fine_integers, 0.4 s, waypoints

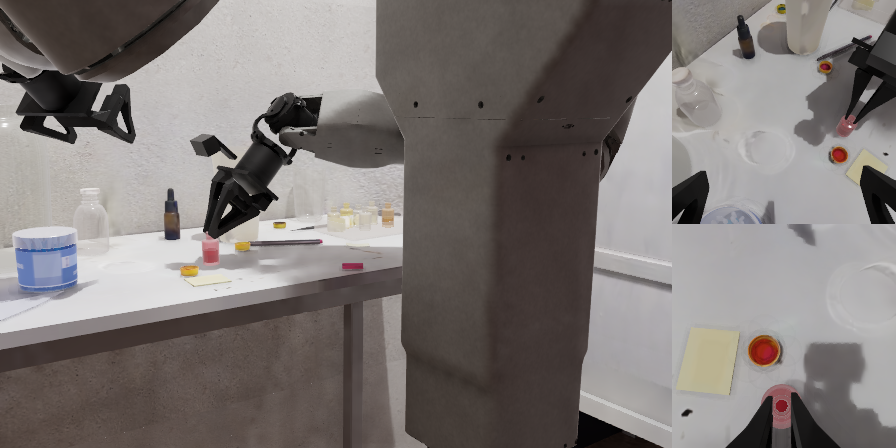R 352 224 60, -1 66 -75, 100 3 1, 10. L 360 380 202, 49 -62 -62, -79 -62 0, 89. Camera -575 623 245, 82 -55 -18, -55 -83 0
35195,22426,6045,-17741,-18289,-6729,1036,36011,37992,20247,22713,-11016,11071,8905

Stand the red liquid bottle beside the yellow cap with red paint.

34880,22610,5522,-17638,-18226,-6681,0,36022,37983,20269,22708,-11033,11076,8905
